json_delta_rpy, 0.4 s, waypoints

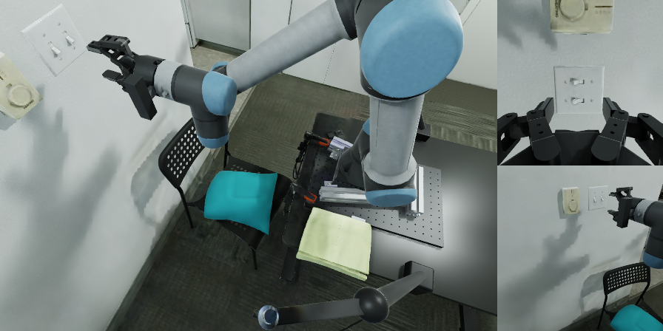R 655 253 485, 100 1 -1, 1 0 100, 59. Camera 177 589 849, 20 -49 -85, -93 -38 0

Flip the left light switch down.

{"arm": {"position": {"x": -6.3, "y": 0.6, "z": 1.3}, "rotation": {"roll": 0.0, "pitch": -0.1, "yaw": 0.0}}}
